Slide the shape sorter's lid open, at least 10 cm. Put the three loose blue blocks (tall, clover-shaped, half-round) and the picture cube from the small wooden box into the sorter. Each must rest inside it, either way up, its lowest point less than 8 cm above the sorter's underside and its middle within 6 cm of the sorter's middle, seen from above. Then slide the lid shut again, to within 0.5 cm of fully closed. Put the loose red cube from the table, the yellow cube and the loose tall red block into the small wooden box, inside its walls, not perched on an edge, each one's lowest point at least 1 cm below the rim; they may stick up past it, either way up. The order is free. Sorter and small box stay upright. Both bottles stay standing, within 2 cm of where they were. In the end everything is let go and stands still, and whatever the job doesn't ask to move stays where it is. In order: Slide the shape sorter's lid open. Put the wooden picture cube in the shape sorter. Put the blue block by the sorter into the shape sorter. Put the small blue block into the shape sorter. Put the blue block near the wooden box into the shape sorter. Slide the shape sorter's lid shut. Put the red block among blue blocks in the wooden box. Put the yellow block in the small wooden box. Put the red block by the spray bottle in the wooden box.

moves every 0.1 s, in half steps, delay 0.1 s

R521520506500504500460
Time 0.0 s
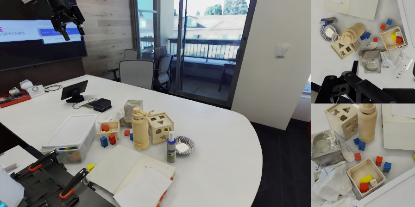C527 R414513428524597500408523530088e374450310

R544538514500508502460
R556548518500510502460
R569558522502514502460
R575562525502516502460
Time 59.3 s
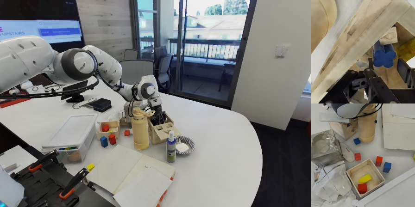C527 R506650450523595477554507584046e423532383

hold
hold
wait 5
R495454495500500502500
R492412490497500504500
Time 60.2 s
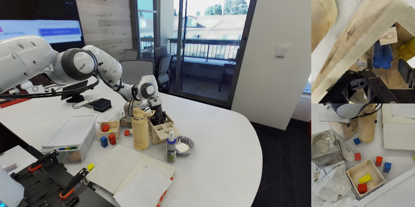C527 R506649450523595477554507584048e423530383

R492374490
R490350490
R488346488496498501500
R486352485
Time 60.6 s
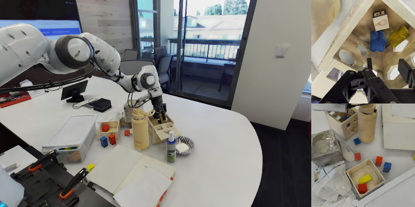C527 R507633452522595478555506583048e422520383

R473372483
R460388483496496501500
R438414481
R422434480
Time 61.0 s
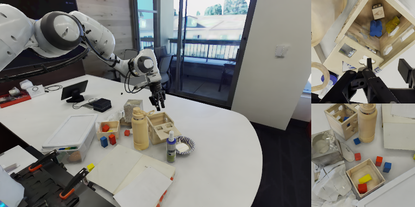C527 R505612453523595479555505583048e418505381

R430458480
R423470478496498499500
R418476479496496497500
R414478481499494496500
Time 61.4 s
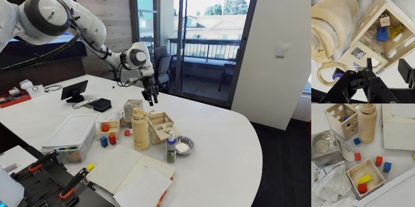C527 R495606453522595478553507585048e413496380

R409474486501492492500
R407472486503490492500
R407472484503488492500
R408484482503488492500
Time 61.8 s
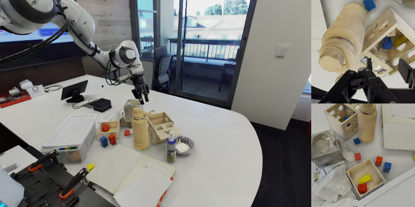C527 R482603453524595478549508587048e405487378

R410496482503486492500
R428526483503486492500
R446552484503486492500
R472576487503484492500
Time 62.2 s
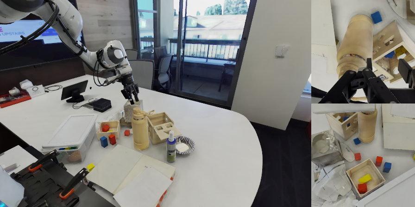C527 R466603452528594481541506591048e397480375

R492590490506484491500
R503588496506486491500
R508594501506486491500
R509598506504486491500
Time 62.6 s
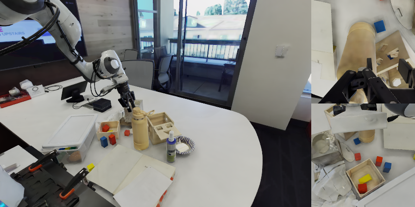C527 R462614450531594485533504594048e396482377

R510600510504486491500
R510604510503486492500
R512604512505488493500
R514598513505488493500
